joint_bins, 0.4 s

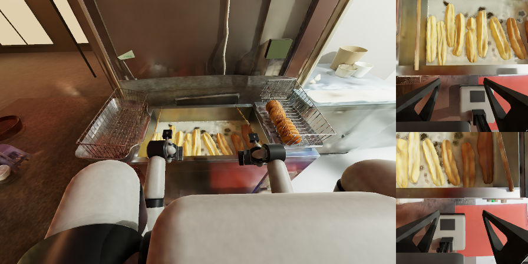R joints 25 8 -2 -135 0 80 1, 438 -189 235, 47 -1 -88, 0 -100 1, 90. L joints 21 9 0 -133 2 79 -1, 463 206 250, 50 0 -87, 0 -100 0, 89. Torso joints 720. Base. Camera 63 63 841, 68 0 -73, -1 -100 -2

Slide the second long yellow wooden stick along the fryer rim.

128 128 128 128 128 128 128 253 128 128 128 128 128 128 128 252 128 143 123 128
